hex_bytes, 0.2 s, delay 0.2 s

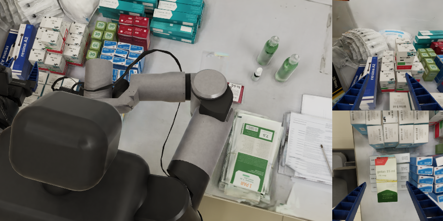R -224 1171 340, -25 97 6, 27 1 96, 81. L -446 1164 503, 18 27 95, 98 0 -19, 72. Camera 1338, 0 96 29, 100 0 0

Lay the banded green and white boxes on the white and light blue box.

80B7FA7EC7F78047FD31E8008008008008008004A2
